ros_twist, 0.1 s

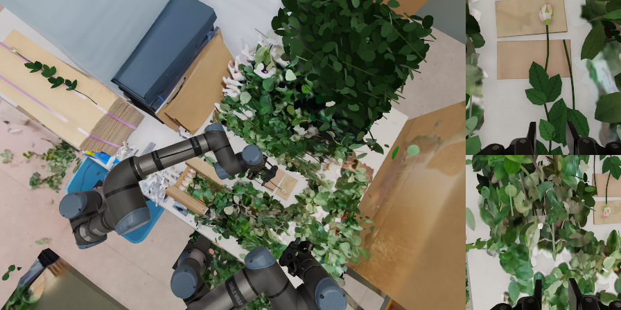R 389 -598 321, 5 3 -100, 100 -3 5, 30. L 601 -330 112, -2 -25 -97, -100 7 0, 34. Camera 485 -245 1186, 10 6 -99, 54 -84 0

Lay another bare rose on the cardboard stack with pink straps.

right_twist: {linear: {x: 0.000, y: 0.000, z: 0.000}, angular: {x: 0.00, y: 0.00, z: 0.00}}
right_gripper: {position: 0.031}
left_twist: {linear: {x: -0.007, y: -0.033, z: -0.127}, angular: {x: 0.00, y: 0.00, z: 0.00}}
left_gripper: {position: 0.034}
